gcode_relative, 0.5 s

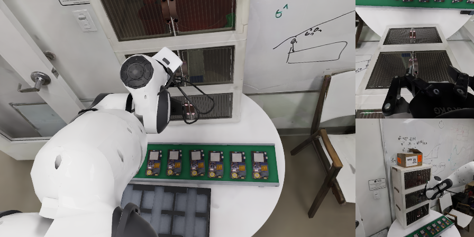R 699 42 499, 57 7 -82, -11 99 1, 87. Camera 166 -185 1166, 50 20 -84, 14 -98 -15

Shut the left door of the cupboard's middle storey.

G91 G1 X-0.5 Y-0.3 Z0.1
